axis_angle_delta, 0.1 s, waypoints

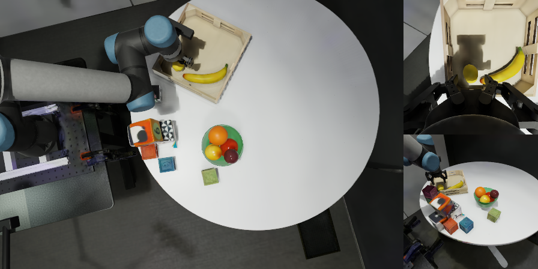R 557 166 82, 9 10 -99, 76 -65 0, 69. Camera 562 -201 990, 2 8 -100, 97 -22 0

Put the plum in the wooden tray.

position: 0.0 -0.1 0.2; rotation: -0.69 0.63 -0.34 0.3; gripper: 6.9
